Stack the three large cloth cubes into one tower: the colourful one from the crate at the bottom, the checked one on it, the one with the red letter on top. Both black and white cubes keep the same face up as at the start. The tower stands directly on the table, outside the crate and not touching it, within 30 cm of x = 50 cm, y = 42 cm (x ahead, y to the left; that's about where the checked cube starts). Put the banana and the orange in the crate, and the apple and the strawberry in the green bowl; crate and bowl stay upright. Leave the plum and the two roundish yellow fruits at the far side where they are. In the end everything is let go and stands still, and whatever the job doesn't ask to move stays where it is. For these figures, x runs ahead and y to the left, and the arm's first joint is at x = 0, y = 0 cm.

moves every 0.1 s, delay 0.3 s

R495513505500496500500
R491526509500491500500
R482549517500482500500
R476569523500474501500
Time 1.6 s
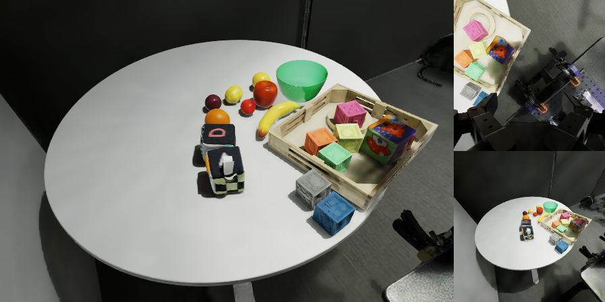C546 R606553356501600498595498469085

R470584527500466501500
R467594530500461501500
R465599530500458501500
R465602530500456501500
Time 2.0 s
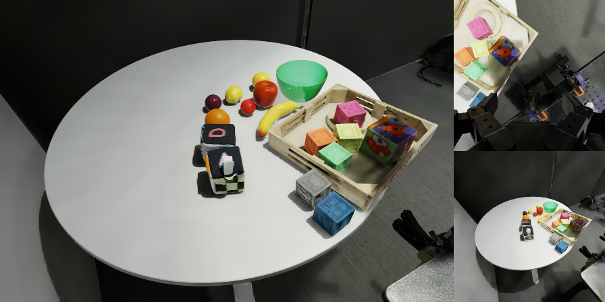C546 R603562360501600499598499481085

R465604529500457501500
R466605528500458501500
R470598524499465500500
R475591519499471500500
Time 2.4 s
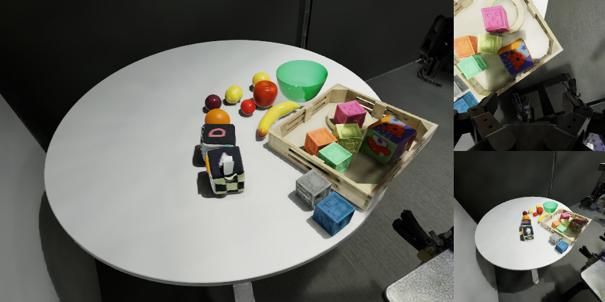C546 R595584368500600500599499514085

R483567511499481500500
R489545505499488500500
R494526500499494500500
R497515498499497500500
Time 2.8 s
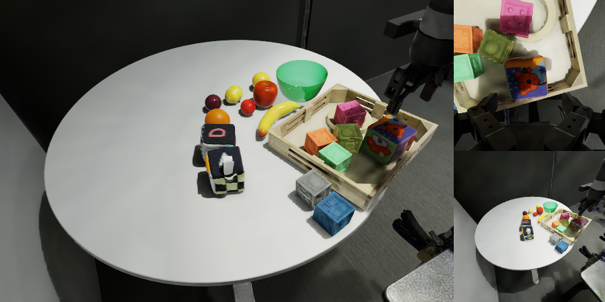C546 R587607375500600501590500544085

R499508497
R499506496
R500504497
R500502497
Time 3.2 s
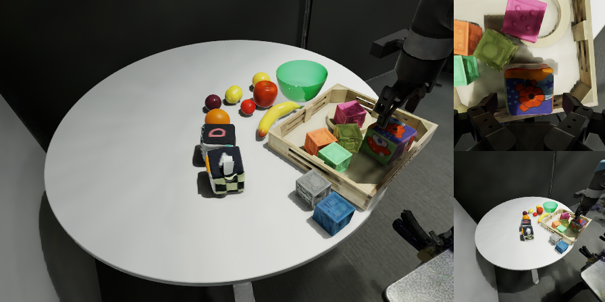C546 R585615377500600501587500550085

hold
hold
hold
hold
